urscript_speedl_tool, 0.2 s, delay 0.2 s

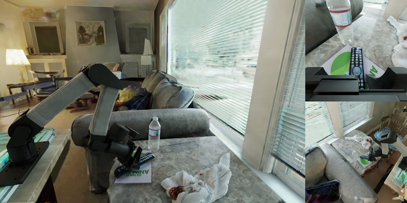R -92 484 597, 58 63 52, 67 1 -75, 65. Camera 504, 0 28 96, 100 0 0

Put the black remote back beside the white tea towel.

speedl(in_tool([0.001, 0.000, 0.002, 0.00, 0.00, 0.00]), a=5)
rq_move(32)
